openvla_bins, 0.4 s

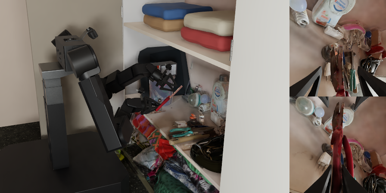R 75 50 1843, 95 2 32, 30 -46 -84, 18. L 159 -51 1915, 82 57 -6, 19 -37 -91, 65. Camera 802, 0 -94 -34

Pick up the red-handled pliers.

128 129 128 128 128 129 0 134 133 127 128 128 128 166
